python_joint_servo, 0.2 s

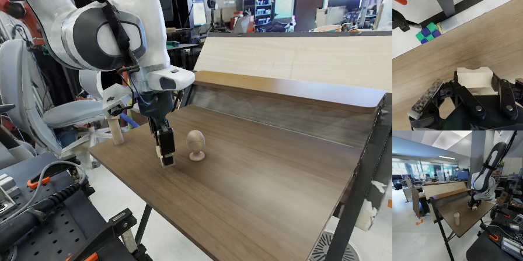R joints -1 30 0 -131 -5 161 25, 519 5 43, -1 -1 -100, 36 93 -1, 61. Camera 298 -390 326, 57 69 -45, 74 -67 -9
arm.servo_j([-0.009, 0.525, 0.005, -2.281, -0.083, 2.807, 0.439])
arm.gripper.move(0.061)

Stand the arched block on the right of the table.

arm.servo_j([-0.093, 0.502, 0.021, -2.310, -0.086, 2.821, 0.327])
arm.gripper.move(0.022)
